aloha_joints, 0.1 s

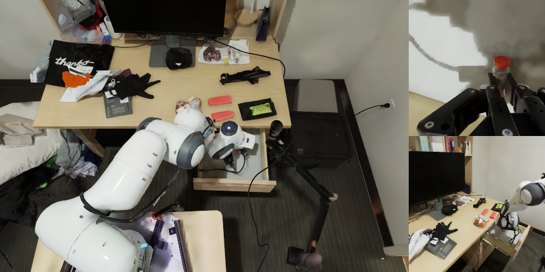R joints -31 82 -10 -79 26 178 8, 485 -485 -177, 14 -27 -95, 89 45 0, 15. Camera -67 -272 1080, 45 -2 -89, -4 -100 0
[-0.549, 1.437, -0.180, -1.385, 0.446, 3.100, 0.137, 0.17]

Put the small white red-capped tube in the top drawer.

[-0.548, 1.490, -0.194, -1.313, 0.448, 3.075, 0.160, 0.00]
